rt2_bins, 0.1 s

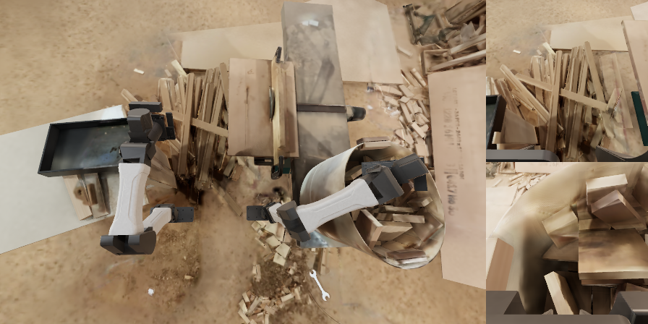R 148 -528 324, 21 -65 -73, -98 -11 -18, 32. L 340 222 222, 73 -1 -68, 0 -100 1, 73. Camera 51 -23 972, 20 -9 -97, -2 -100 9

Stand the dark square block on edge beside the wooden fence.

0 125 126 129 127 118 106 126 128 128 128 128 128 128 4
